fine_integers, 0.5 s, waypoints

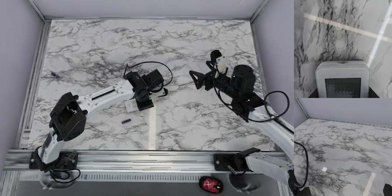R 365 -219 177, 71 59 -38, 55 -81 -22, 95. L 270 4 19, 2 -13 -99, -96 -28 2, 55. Camera 20 -7 863, 30 0 -95, 1 -100 0
36454,-21917,17672,-22043,-5074,-13527,9460,26976,405,1869,24384,-18263,1479,5478

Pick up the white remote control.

29978,-24846,18221,-22521,-8081,-14687,8756,28048,-371,6715,26545,-11891,628,4396
